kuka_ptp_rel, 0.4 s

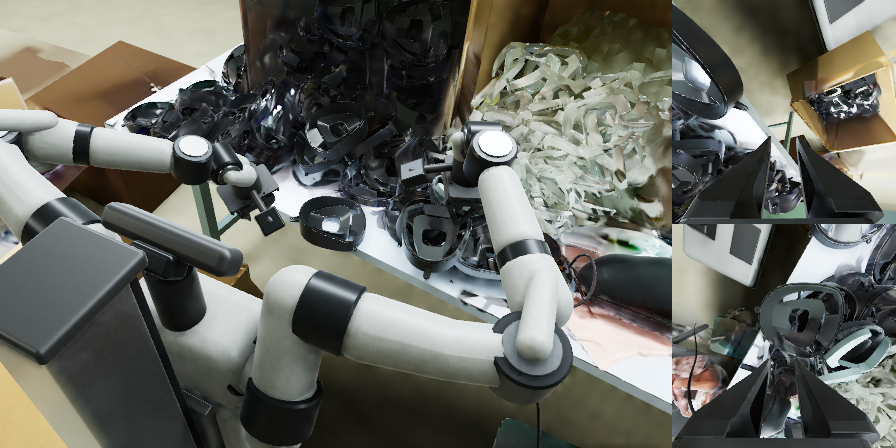R joints -62 75 -32 -120 2 9 -99, 425 -232 169, 4 4 -100, 90 43 5, 30. L joints -96 73 -86 -140 -9 29 -69, 339 145 80, 26 9 -96, -83 52 -18, 30. Camera -304 -370 843, 63 33 -70, 46 -89 0

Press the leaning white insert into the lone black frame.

R: PTP_REL {A1 -6.98, A2 -5.02, A3 -7.44, A4 7.35, A5 -2.31, A6 5.88, A7 1.10}
R: GRIP(30.8)
L: PTP_REL {A1 -5.70, A2 -3.19, A3 -4.22, A4 2.78, A5 0.98, A6 -3.10, A7 2.62}
L: GRIP(31.7)
